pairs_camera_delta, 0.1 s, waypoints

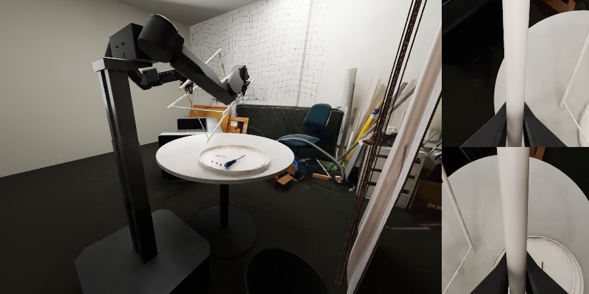R 153 -367 1185, 17 71 68, 86 24 -46, 15. L -250 -453 1402, 24 70 67, 86 17 -49, 15. Camera 409, 0 -95 -31

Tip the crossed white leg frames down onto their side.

R: position x=+10 y=+19 z=-25 rotation rx=-5.6 ry=+1.9 rz=-1.4 grip=-15 | L: position x=+20 y=+19 z=+6 rotation rx=-7.3 ry=+0.4 rz=+5.6 grip=-15
